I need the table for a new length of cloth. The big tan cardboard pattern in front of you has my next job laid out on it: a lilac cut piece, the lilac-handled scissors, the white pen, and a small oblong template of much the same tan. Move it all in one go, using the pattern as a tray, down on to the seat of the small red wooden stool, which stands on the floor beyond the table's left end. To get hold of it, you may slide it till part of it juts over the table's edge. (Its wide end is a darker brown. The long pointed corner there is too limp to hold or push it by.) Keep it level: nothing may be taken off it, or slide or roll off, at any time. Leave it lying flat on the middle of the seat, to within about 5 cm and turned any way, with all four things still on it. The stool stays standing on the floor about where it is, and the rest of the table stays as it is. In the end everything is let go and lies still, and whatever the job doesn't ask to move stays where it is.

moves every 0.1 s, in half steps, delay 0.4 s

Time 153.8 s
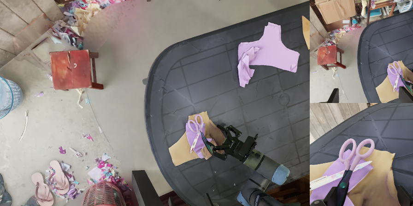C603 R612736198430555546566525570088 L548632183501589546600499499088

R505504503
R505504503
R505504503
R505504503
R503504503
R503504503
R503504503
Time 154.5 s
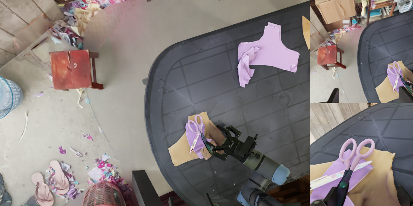C603 R612736198430555545566526570088 L548632183501589546600499499088

R503504503
R503504503
R502504502
R502504502
R502504502
R502504502
R502504502
R502506502
R503506503
R503508503
R503508503
R502508502
R502508502
R504508501
R504508501
R504508501
R504508501
R504508501
R502508502
R502508502
R502508502
R502508502
R504508501
R504506501
R504504501
R502504500
R500504498
R495504495
R492502492
R487502489
R485502487
R484502485
R484502485
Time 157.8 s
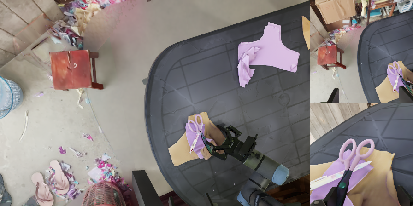C603 R612736198430555546566525570088 L548632183501589546600499499088

R484502485
R482502486
R482502486
R482502486
R482502486
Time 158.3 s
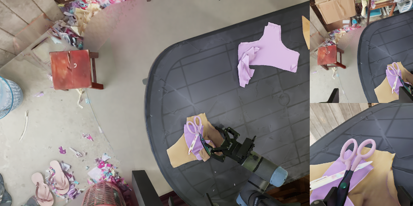C603 R610736196431555546567525570088 L548632183501589546600499499088

R484502485
R484502485
R484502485
R482502486
R482502486
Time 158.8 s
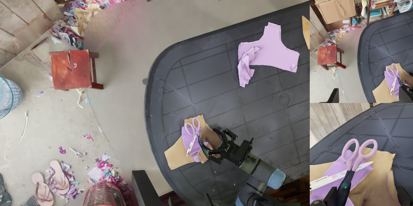C603 R607736194431555546567525570088 L548632183501589546600499499088

R482502486
R482502486
R482504486
R482504486
R482504486
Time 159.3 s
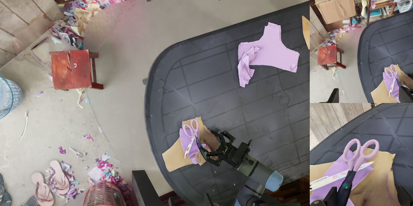C603 R605735192431555546567525570088 L548632183501589546600499499088

R482504486
R482504486
R500500500
R500500500
R510500508
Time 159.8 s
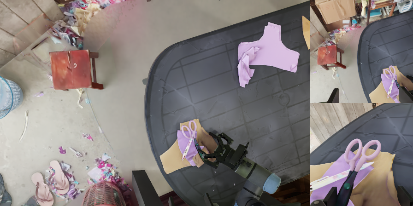C603 R603735190431555546567525570088 L548632183501589546600499499088

R518500514
R518500514
R515500513
R510500510
R506500507
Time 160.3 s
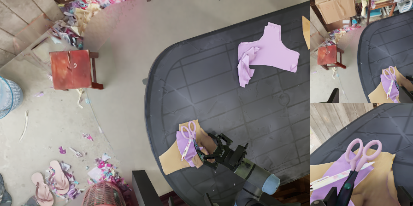C603 R602735190430556546566525570088 L548632183501589546600499499088

R500500502
R492500494
R490500490
R490500490
R490500492
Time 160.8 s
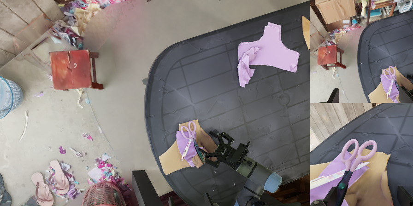C603 R604735191431556545566525570088 L548632183501589546600499499088

R495500495
R495500497
hold
hold
hold
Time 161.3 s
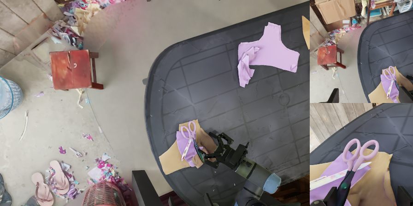C603 R603735190431556546567525570088 L548632183501589546600499499088

R498502498
R498504498
R498504498
R498504498
R498504498
R498504498
R498504498
R500504498
R500504498
R500504498
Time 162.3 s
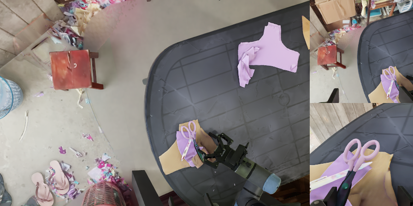C603 R603735190431556546567525570088 L548632183501589546600499499088

R500504498
R500504498
R498504498
R498504498
R498504498
R500504498
R500502498
R500500498
R497500497
R495500495
R490500492
R488500490
R485500489
R483500487
R482500486
R480500486
R480500486
R480500486
R480500486
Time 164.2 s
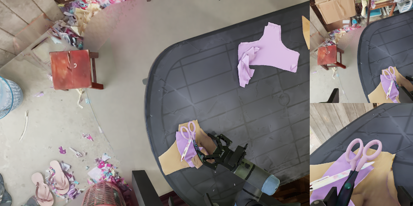C603 R601735189431556546567525570088 L548632183501589546600499499088

R480500486
R480500486
R480500486
R480500486
R480500486
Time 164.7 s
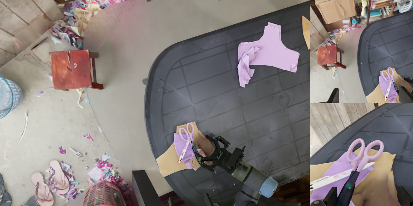C603 R599735187431556546567525570088 L548632183501589546600499499088

R480500486
R480500484
R480500484
R480500484
R480500486
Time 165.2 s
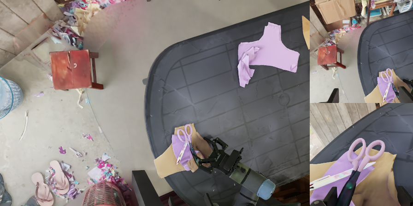C603 R596735185431556546567525570088 L548632183501589546600499499088

R480502486
R480502486
R480502486
R485502487
R485502489
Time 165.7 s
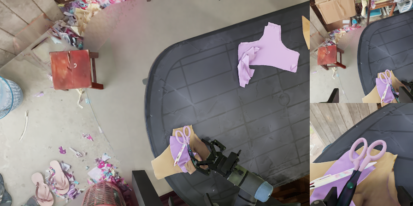C603 R594735184431556546567525570088 L548632183501589546600499499088

R487502489
R487502489
R487502489
R500500500
hold
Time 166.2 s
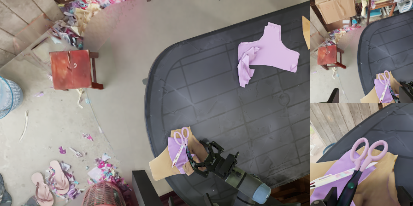C603 R592735182431556546567525570088 L548632183501589546600499499088

hold
hold
hold
hold
hold
hold
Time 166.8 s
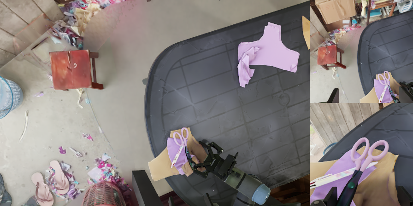C603 R591735181431556546567525570088 L548632183501589546600499499088

R503500503
R505500503
R505500503
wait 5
R500502500
hold
R500504500
R500504500
R500504500
R500504500
R500504500
R500506500
R500506500
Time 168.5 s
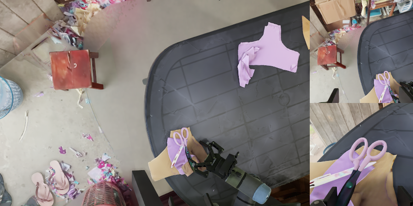C603 R592735182431556546566525570088 L548632183501589546600499499088

R500506500
R500506500
R500506500
R500506500
R500506500
R500506500
R500506500
R500506500
R500502500
R500500500
R498500498
R495500497
R490500494
R488500492
R488500490
R486500491
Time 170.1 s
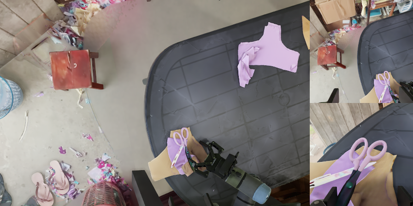C603 R592735182430556546566525570088 L548632183501589546600499499088

R486500491
R486500491
R488500490
R488500492
R488500492
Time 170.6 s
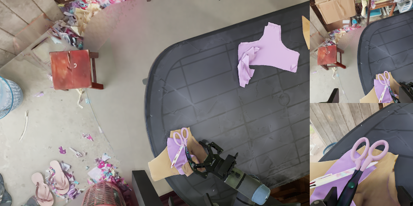C603 R591735181431556546567525570088 L548632183501589546600499499088

R488500492
R488500492
R490500492
R490500494
R490500494
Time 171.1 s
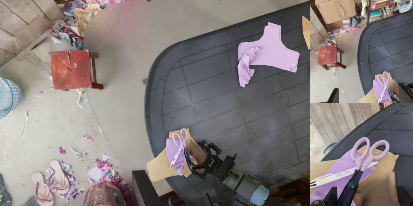C603 R590735180431556546567525570088 L548632183501589546600499499088

R490500494
R490500494
R490500492
R490500492
R490500494
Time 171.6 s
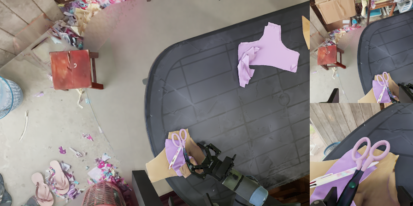C603 R589735180431556546567525570088 L548632183501589546600499499088

R493500495
R493500495
R495500497
R495500497
R495500497
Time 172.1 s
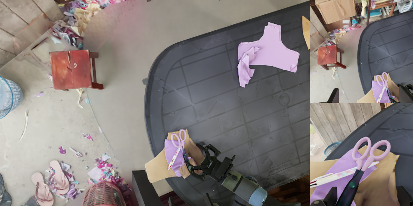C603 R588735179431556546567525570088 L548632183501589546600499499088

R495500497
R495500497
R495500497
R495500497
R495500497
R495500497
R495500497
R496500499
R496500499 L494508501498500498500
R496500499 L479532507492500494500
R498500498 L458570512485500487500
L432616515474502477500
L409666514465502465500
L392710504460504452500
L387746489457504438500
L413698485466502450500
L421714467468502440500
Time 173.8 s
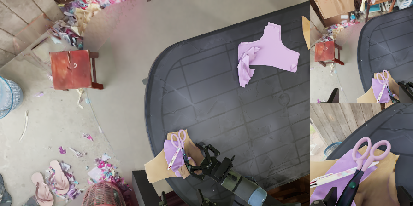C603 R587735179431556546567525570088 L543639184505591541600495499088

L433726447470500431500
L446750426473498416500
L463698435480498431500
L482700422486494421500
L505690413493492413500
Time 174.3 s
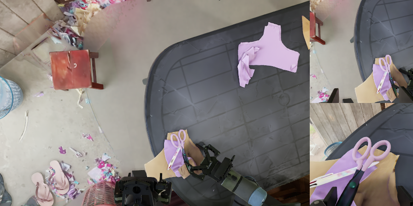C603 R587735179431556546567525570088 L528671183531593522595468501088

L526690404499486404500
L547678401505482396500
L565652407514476396500
L578620419518472400500
L582588435524470406500
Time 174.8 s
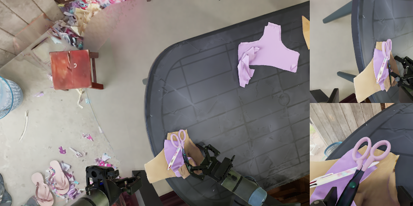C603 R587735179431556546567525570088 L522703172565575513575434508088

L579560449524468417500
L567538462525470429500
L556522475520474444500
L540510485516480460500
L527504492511486475500
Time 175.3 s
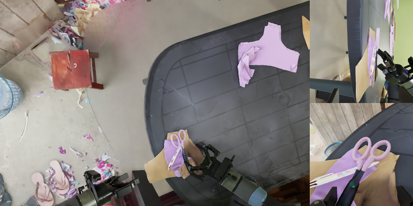C603 R587735179431556546567525570088 L531726159591531526530405509088

L515502495507492484500
L508500498504496491500
L504500499
hold
hold
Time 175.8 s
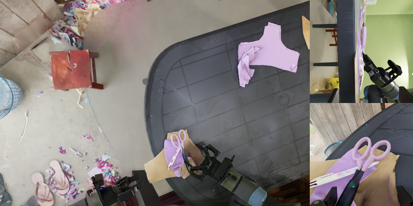C603 R587735179431556546567525570088 L539730155592503539503400501088

hold
hold
hold
hold
hold
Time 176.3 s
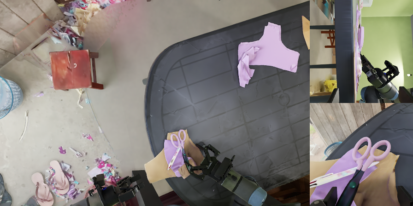C603 R587735179431556546567525570088 L540730155592499540499400500088

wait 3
R503494503 L507508503498500502488
R508488510 L513514505498500502488
R511478514 L523520509500500500488
R514470517 L529522512
R514466517 L534524513500500498479
R514462515 L536522514500500498486
R511460514 L538520516500500500474
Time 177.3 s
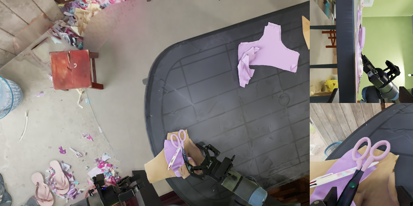C603 R588734179431556546567525570088 L540730155592500540500400500085

R511460514 L538516516500500500474
R508468510 L532512513500500500479
R508470508 L529508512500500498478
R506472507 L527506512500500498483
R506472507 L527504510500498498490
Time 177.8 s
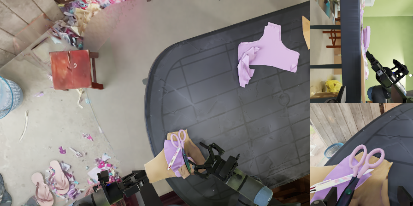C603 R590730181431556546567525570088 L544734157592500540500400500066

R503478505 L522502507500498498460
R501484504 L515500505500500500460
R500490502 L511500504500500500460
R500494500 L507500503500500500460
L504500501500500500468
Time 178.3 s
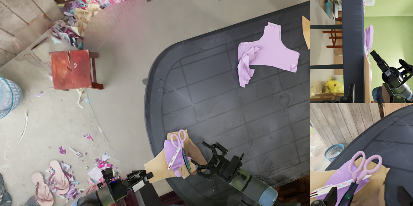C603 R591725183431556546567525570088 L548735159592500540500400500043

L502500500500500500484
hold
hold
hold
hold
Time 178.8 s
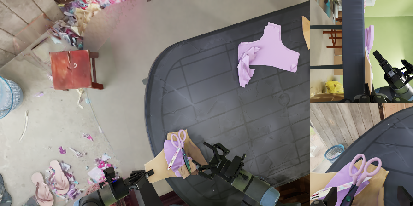C603 R592724183431556546567525570088 L550735160592501540500400500003

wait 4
R503496503 L500494500502500498498
R506488507 L500490502
R511480512 L500478502
R514470517 L500470502503500495498
R516468517 L500464500
R516466517 L500460500503500493498
R513474513 L500468500
R508482510 L498478500
